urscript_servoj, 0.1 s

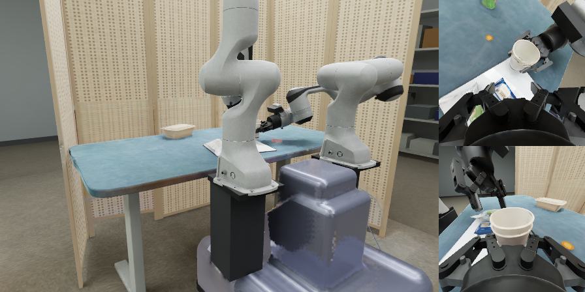R joints -95 84 57 -151 -18 163 -149, 418 -107 68, 22 93 -30, 97 -24 -1, 62. L joints -32 4 -5 -149 -92 163 49, 381 -27 107, 17 -51 -85, -70 -67 26, 85. Camera -788 770 364, 84 -48 -25, -49 -87 0
servoj([-1.6645, 1.4610, 1.0034, -2.6432, -0.3132, 2.8476, -2.5974]) # right
rq_move(68) # right
servoj([-0.5509, 0.0766, -0.0947, -2.6033, -1.6142, 2.8428, 0.8580]) # left
rq_move(1) # left

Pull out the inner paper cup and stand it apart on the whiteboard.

servoj([-1.6486, 1.4624, 0.9844, -2.6485, -0.3237, 2.8809, -2.5996]) # right
rq_move(69) # right
servoj([-0.4383, 0.1282, -0.0144, -2.5600, -1.7357, 2.4562, 1.4385]) # left
